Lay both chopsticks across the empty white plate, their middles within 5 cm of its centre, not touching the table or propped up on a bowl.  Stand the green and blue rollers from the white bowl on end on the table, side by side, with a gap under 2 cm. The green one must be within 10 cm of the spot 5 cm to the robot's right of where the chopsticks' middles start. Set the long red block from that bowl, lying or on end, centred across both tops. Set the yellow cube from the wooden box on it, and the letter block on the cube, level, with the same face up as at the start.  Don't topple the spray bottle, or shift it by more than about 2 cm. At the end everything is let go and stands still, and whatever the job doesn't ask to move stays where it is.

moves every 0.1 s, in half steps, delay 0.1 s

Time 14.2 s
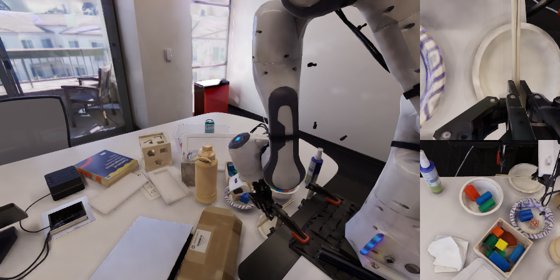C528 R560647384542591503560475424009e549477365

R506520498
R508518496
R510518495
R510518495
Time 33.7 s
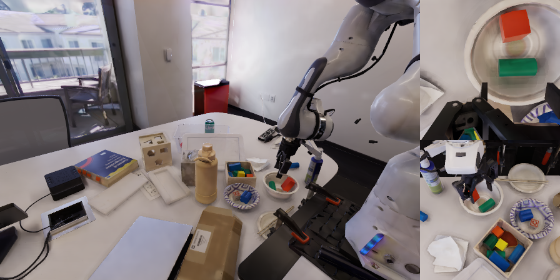C528 R578638436483599500485497401068e611474398

R499514484506494502500
R503514488506496502500
R507516490506498502500
R509518489
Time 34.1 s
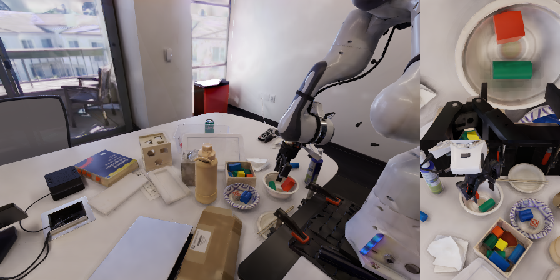C528 R578640434482598500486498401068e612476399

R511518489
R511516489
R510512491
R508508494504496500500
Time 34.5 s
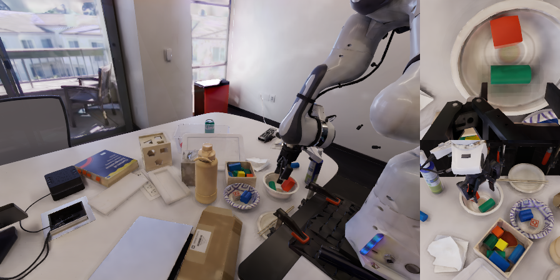C528 R579642433482598500486498401068e613478400

R506504496504496500500
R506502498506496500500
R506502498506496500500
R506502498
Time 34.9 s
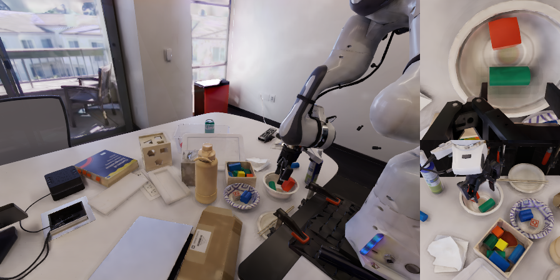C528 R579643433481598501486498401068e613478401

R506502496
R504502496
hold
hold
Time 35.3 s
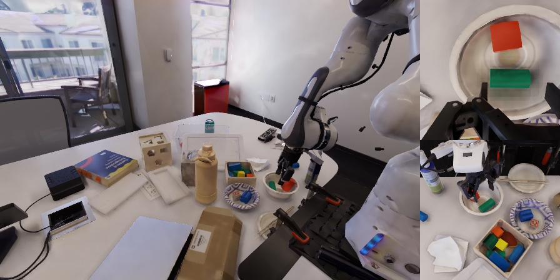C528 R580643432482598502488500401068e613479401

hold
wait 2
R498510502500504502500
R496522504500506506500
R494532504500504506500
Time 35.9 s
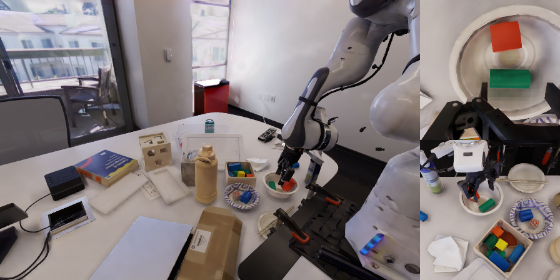C528 R580643432481598503488501401068e614479402

R492540506500504506500
R489542511
R487540515
R489538517
